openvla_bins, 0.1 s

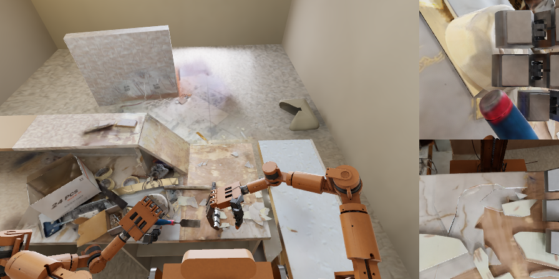R 108 410 1039, 48 86 17, 45 -7 -89, 81, tips -131 -41 141, -185 -135 130, -161 -164 126, -131 -184 109. L -255 411 1061, -1 54 84, -11 -84 54, 13, tips -136 63 125, -132 103 117, -85 106 114, -60 128 102. Camera 1129, -2 -67 -74

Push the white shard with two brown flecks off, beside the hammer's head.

124 127 129 128 128 128 181 128 128 128 128 128 128 128 128 128 128 128 128 124 127 129 130 126 127 25 128 128 128 128 128 128 128 128 128 128 128 128
